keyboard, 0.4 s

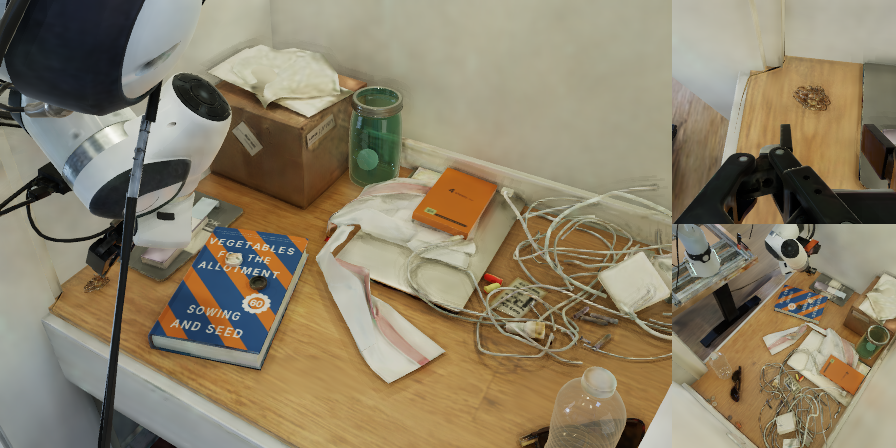R -314 585 668, -51 83 21, 40 1 92, 55. Camera 662, 0 62 78, 100 0 0

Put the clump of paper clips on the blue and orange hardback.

> a8 f8 w1 j1 x1
